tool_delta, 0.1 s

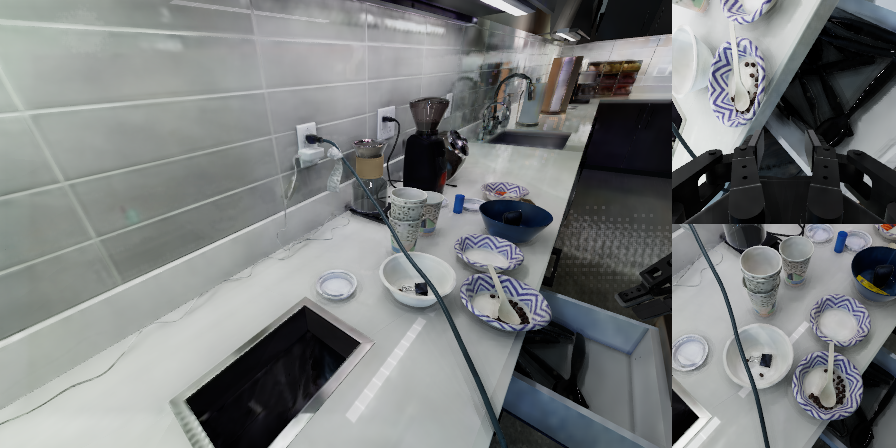R 446 330 304, -57 78 25, 80 60 -5, 38. Camera 426, -3 48 88, 100 6 0

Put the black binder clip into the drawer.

R528420506493489475501
